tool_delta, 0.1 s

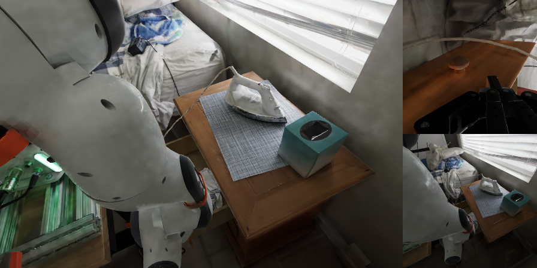R -219 665 346, -23 52 82, -11 -85 51, 0. Camera 561, -9 73 67, 99 13 0

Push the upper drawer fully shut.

R441491522504474491501
